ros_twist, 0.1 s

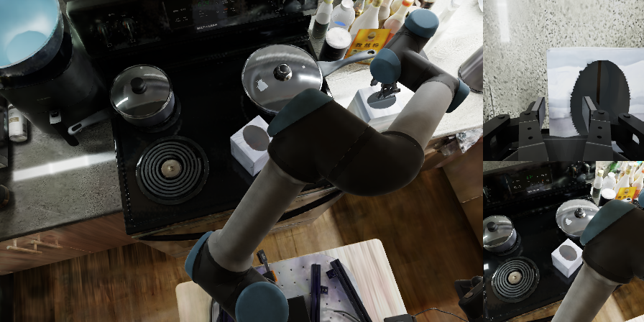R 442 -614 91, -1 1 -100, -99 15 1, 40. Camera 63 24 1038, 32 -14 -94, -39 -92 0

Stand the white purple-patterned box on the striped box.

twist: {linear: {x: -0.003, y: 0.141, z: 0.127}, angular: {x: 0.01, y: 0.00, z: -0.37}}
gripper: {position: 0.040}
